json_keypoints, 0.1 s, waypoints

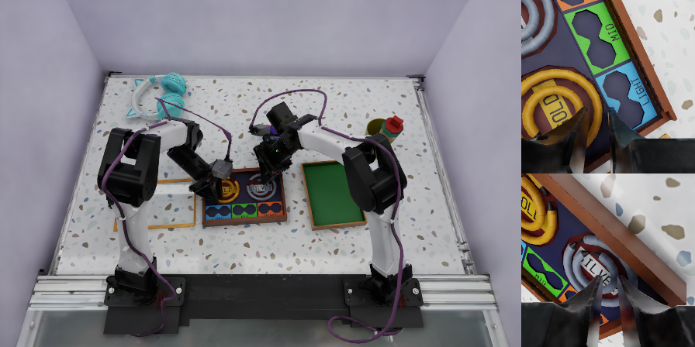R 323 -5 28, -2 51 -86, 60 -68 -42, 19. L 259 132 29, -43 -68 -60, -90 37 23, 18. Camera -170 24 964, 48 -1 -88, 0 -100 1
{"right": {"points": [326.2, -66.5, 131.4, 311.6, 7.8, 36.4, 334.9, -18.4, 20.1]}, "left": {"points": [310.9, 212.9, 101.1, 242.0, 139.0, 33.6, 276.4, 124.7, 24.9]}}

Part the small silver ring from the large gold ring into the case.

{"right": {"points": [325.1, -67.6, 149.9, 312.2, 6.5, 54.5, 335.0, -19.7, 38.7]}, "left": {"points": [310.9, 212.2, 118.2, 242.1, 138.8, 50.2, 275.9, 125.0, 41.3]}}
